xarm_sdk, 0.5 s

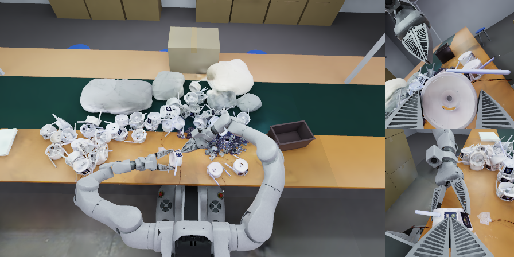R 502 60 222, -22 72 -65, 96 27 -2, 0. L 480 120 150, 29 -93 -24, -82 -12 -55, 104. Camera -92 16 1373, 55 -1 -83, 1 -100 2
right.set_servo_cartesian([501.6, 60.0, 222.0, -178.1, -49.1, 104.4])
right.set_gripper_position(0)
left.set_servo_cartesian([479.9, 120.4, 149.7, -113.3, -52.9, -143.6])
left.set_gripper_position(738)

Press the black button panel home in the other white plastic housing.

right.set_servo_cartesian([504.6, 48.0, 224.3, -178.5, -48.8, 105.0])
left.set_servo_cartesian([479.8, 120.2, 149.8, -113.3, -52.9, -143.6])
left.set_gripper_position(450)
